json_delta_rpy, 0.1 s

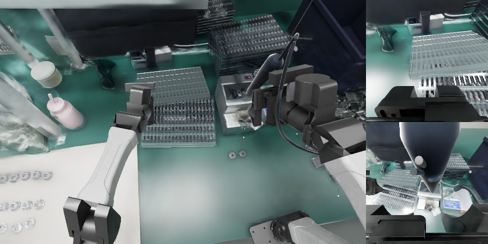R 335 -330 246, 77 -6 -64, -9 -100 -2, 74. L 525 -6 61, 61 -21 -77, -33 -94 -1, 11. Camera 150 -13 788, 39 -14 -91, -35 -94 0

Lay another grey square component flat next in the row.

{"left": {"position": {"x": -0.2, "y": -0.2, "z": 1.1}, "rotation": {"roll": 0.2, "pitch": 0.4, "yaw": -0.1}, "grip": 0.00}}
